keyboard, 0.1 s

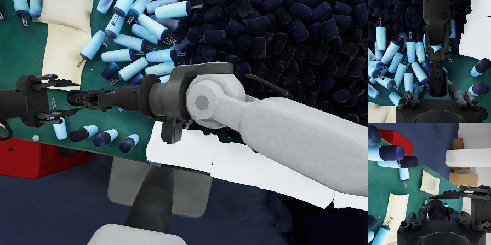R -224 500 -5, -91 41 1, -41 -91 -7, 36. L -229 505 -2, 40 91 8, 1 8 -100, 48. Camera 721, 1 99 -12, 100 -1 0

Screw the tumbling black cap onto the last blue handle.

R> x36 L> w1 z5
